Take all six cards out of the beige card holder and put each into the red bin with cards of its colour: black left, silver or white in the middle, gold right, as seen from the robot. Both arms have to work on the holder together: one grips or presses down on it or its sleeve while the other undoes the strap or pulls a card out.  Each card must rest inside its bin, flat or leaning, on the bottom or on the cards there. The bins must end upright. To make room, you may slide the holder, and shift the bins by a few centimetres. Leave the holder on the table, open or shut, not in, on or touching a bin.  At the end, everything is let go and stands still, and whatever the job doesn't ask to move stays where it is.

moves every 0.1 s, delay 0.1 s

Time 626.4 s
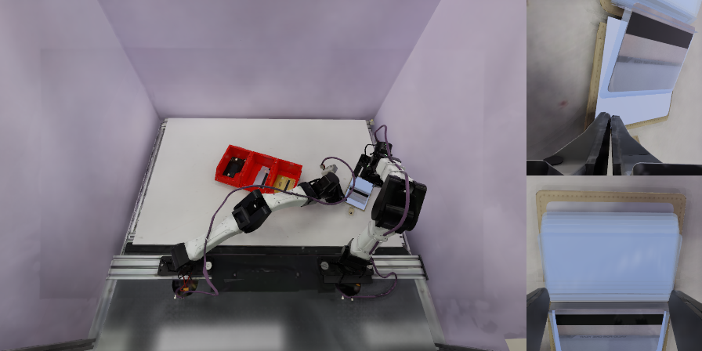C559 R613731382522591536588498452078 L592741367577553535561423482000

R494509487490501498500 L509480505500493495500
R498501493496501498500 L506480500499495496500
R500498497498501497500 L505480499499496497500
R500498499 L505480499499497497500
R500498499 L505481499499497497500
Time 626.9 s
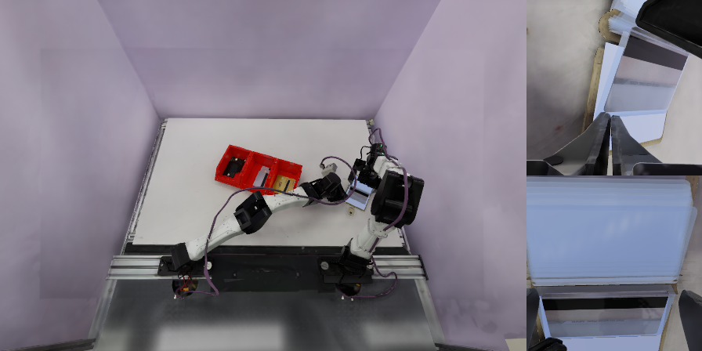C559 R611735378521594525588493454085 L593741369576552539561422485000

R499498500 L505481499500498496500
R499498501 L506481499500499496500
L506482498500501495500
L506482498501501496500
L505486498501501496500
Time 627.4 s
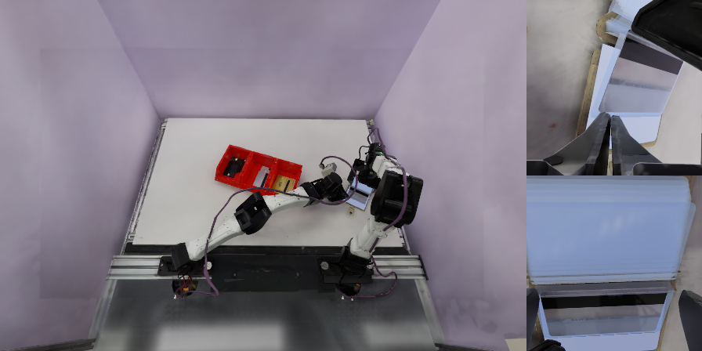C559 R611735377523594524588490454085 L594739370575552541561422488000

L504487499501501497500
L504488499501501497500
L503488500501501497500
L503488501501501497500
L502489501
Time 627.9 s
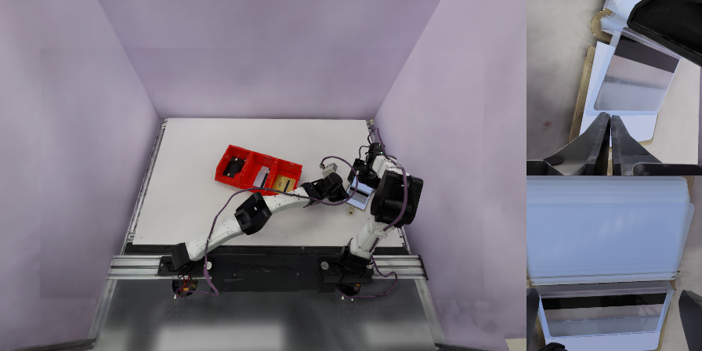C559 R611735378523594524588490453085 L594739369575552541561421488000

L501491501
L501492501
L500493500
L500494500
L500494500
